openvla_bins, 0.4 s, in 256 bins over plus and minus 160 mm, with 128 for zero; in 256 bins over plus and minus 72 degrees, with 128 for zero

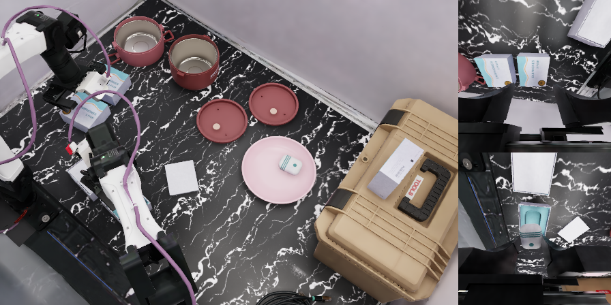R -254 101 1089, -30 23 93, 62 -69 37, 46. L -398 -149 1207, 24 57 79, -47 78 -42, 91. Camera 1131, 3 -45 -89

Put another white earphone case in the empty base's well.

127 129 129 128 128 128 112 128 128 128 128 128 128 255
